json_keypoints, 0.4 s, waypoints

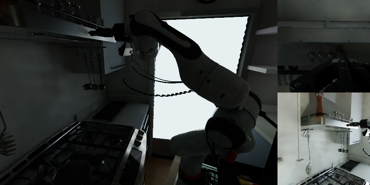R 476 183 773, 95 32 0, -32 95 0, 0. Camera -59 660 694, 49 -82 -30, -86 -51 0
{"arm": {"points": [362.0, 145.1, 773.3, 479.1, 173.6, 773.1, 472.6, 192.9, 773.1]}}

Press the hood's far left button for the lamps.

{"arm": {"points": [368.6, 146.2, 772.6, 485.5, 174.8, 772.9, 479.2, 193.8, 772.9]}}
